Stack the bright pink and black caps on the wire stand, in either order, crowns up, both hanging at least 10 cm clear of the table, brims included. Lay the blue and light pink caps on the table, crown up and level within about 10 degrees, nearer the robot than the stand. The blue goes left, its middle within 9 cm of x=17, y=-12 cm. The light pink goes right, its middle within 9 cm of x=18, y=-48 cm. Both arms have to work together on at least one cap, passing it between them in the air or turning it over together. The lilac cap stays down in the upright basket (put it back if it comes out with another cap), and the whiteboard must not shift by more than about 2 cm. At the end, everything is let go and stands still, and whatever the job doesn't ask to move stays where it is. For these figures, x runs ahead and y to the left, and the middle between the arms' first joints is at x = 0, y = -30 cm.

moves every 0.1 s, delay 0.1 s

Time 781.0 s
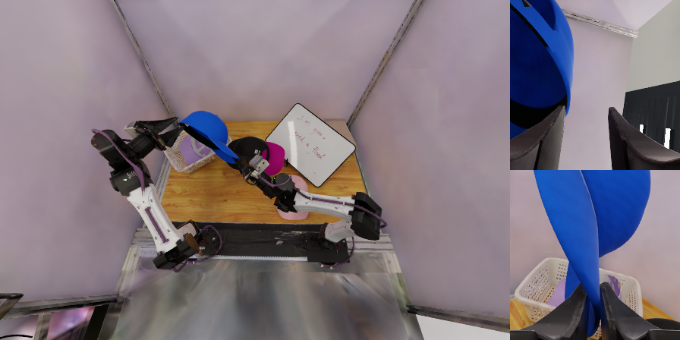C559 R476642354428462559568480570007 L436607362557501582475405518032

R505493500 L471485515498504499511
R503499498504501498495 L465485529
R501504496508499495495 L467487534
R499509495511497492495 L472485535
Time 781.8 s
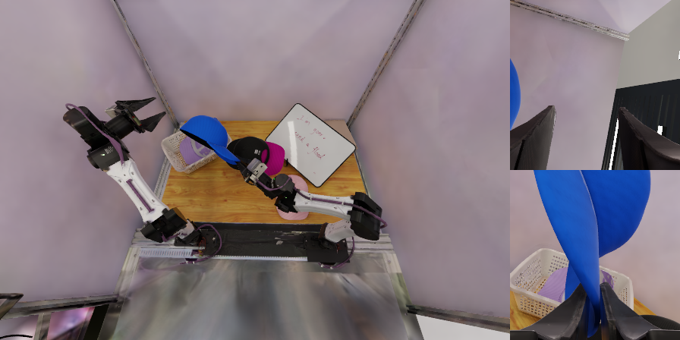C559 R476646354425465556565469569007 L421600374560501580475405521045

R493524488520492482495 L499498503
R493524487521491482495 L498498503
R492524487522491481495 L498498503
R492527488522491480495 L498499503
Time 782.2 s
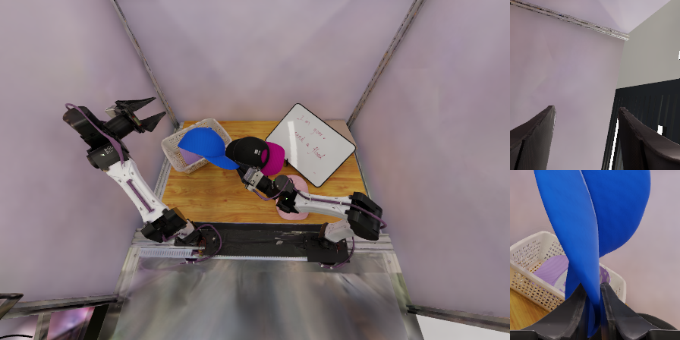C559 R475653352416470545554448566006 L421600374560501580475405521045

R491529488522491480495 L497500504
R491533488521491479495 L497502504
R491538489520492478495 L498501503
R490541489520492477495 L499500502
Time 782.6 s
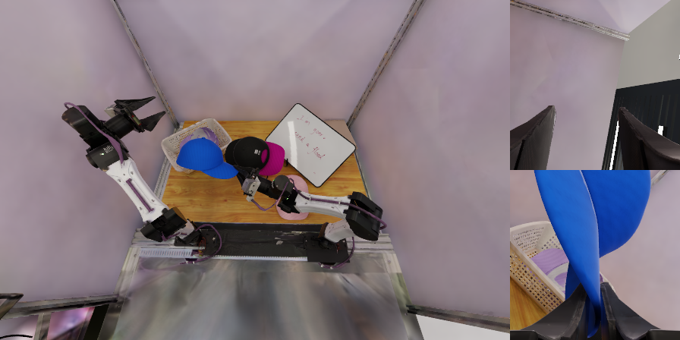C559 R473658350409477534539429558006 L421600374560502580475405521045

R490542490520492477495
R491542491520492476495
R492542491519492476495
R493542491519492476495
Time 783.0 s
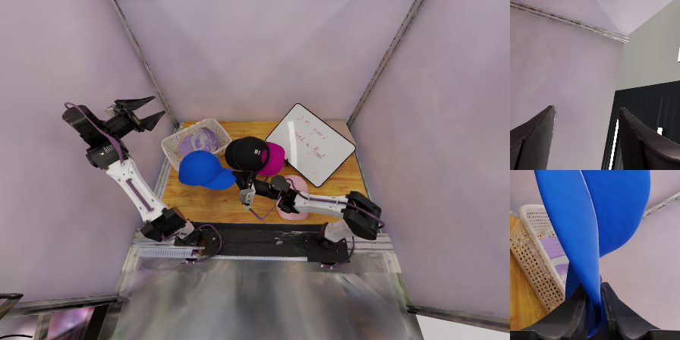C559 R471667347404490525521414546006 L421600375560502580475406521045

R493542490519492477495
R492542491519492477495
R492541490520492477495
R494531492515493483495
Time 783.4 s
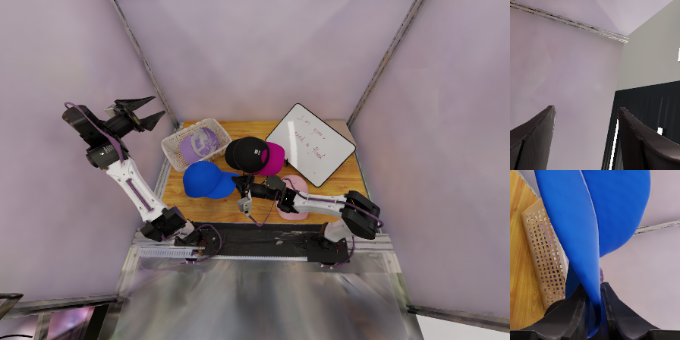C559 R470676346402507519500405531006 L421600375559502580475405521045

R494526492514493485495
R493520491513493487495
R492519491513493488495
R492514491509493491495
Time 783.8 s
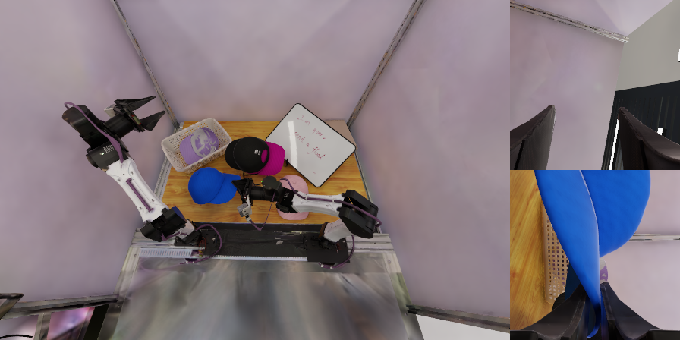C559 R470684346404520517484403519006 L421600375560502580475405521045

R492510491508494492495
R492506492508494493495
R491506492508494494495
R492508492508494493495
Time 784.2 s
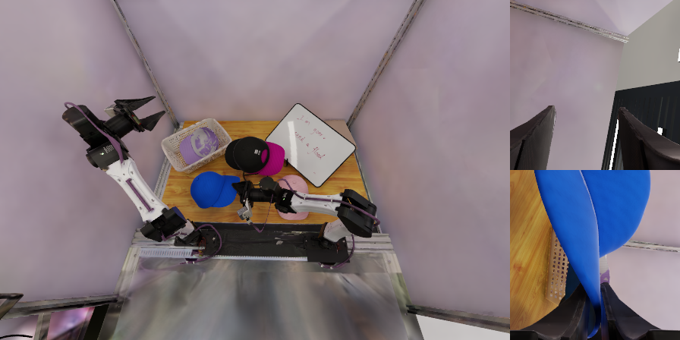C559 R470687345405527516475404512006 L421600375560502580475405521045

R493510493508495493495
R493508493507495493495
R493504494505496496495
R493501495504497497495
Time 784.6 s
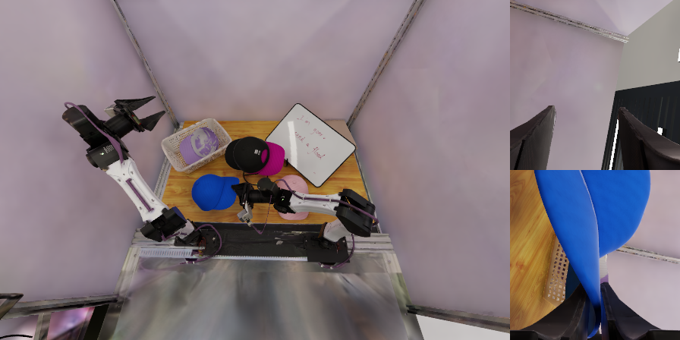C559 R469690344406532514469405506006 L421600375560502580475405521045

R494500496503498499495
R494499496
R494498497
R494498497
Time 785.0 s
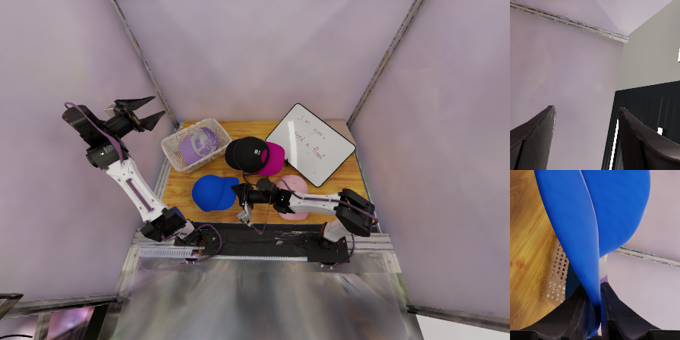C559 R469691343407533514467406504006 L421600375560502580475405521045

R495498497
R497498498
R499499499
hold
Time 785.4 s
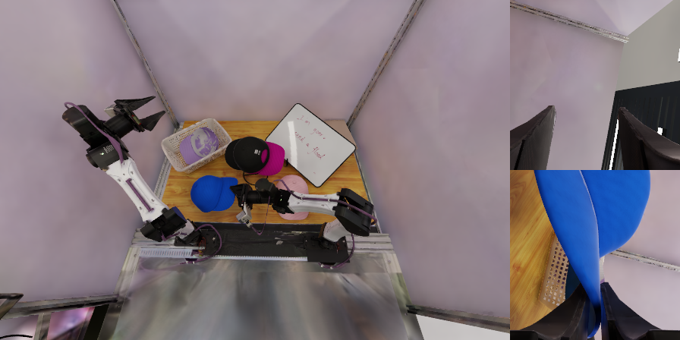C559 R468690343407533514467406502006 L421600375560502580475405521045

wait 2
R501509499
R502519499
R503528499
R506534498
R507536497
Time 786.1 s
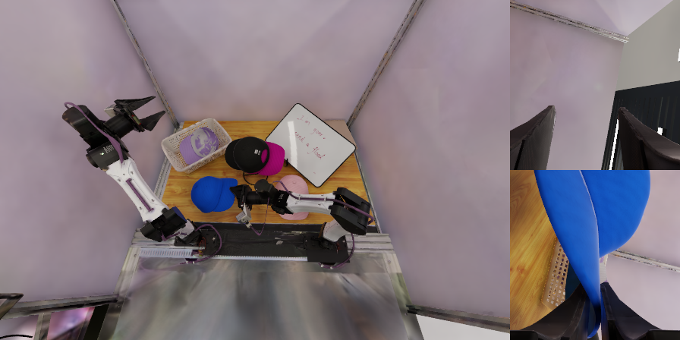C559 R467695343407534513466406502006 L421600375560502580475405521045

R507532498
R510527498500500501514
R514525498500500500510
R518529497499500498514
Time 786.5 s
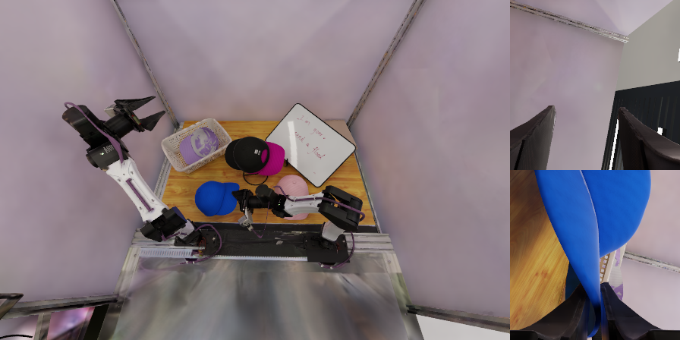C559 R469704342407534513466406502012 L421600375560502580475405521045

R520536497499500496500
R519540496499500495507
R519541498499500495505
R517539499499500495508
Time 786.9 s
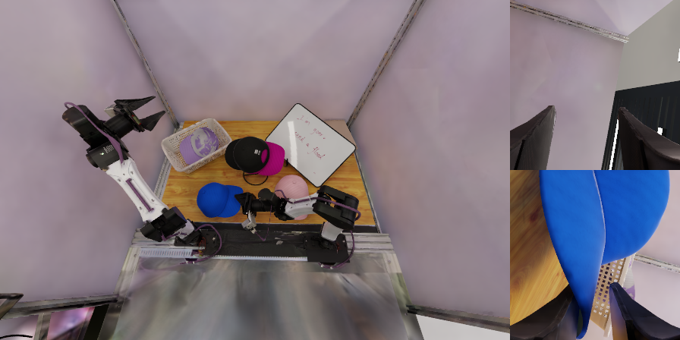C559 R472713341408537513463407502022 L421600375560502580475405521045

R516537500499500495505
R514537499499500496508
R513537499499500496505
R512528499499500497500
